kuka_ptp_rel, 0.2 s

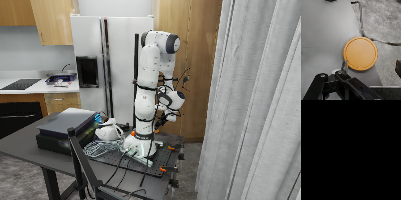R joints 18 6 60 -167 76 155 23, -1 288 44, -48 15 -87, 33 94 -2, 79. Camera 349 -938 769, -30 88 -37, 95 32 0

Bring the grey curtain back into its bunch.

PTP_REL {A1 -1.64, A2 -10.63, A3 -3.72, A4 1.82, A5 -8.35, A6 -12.47, A7 8.08}
GRIP(78.9)
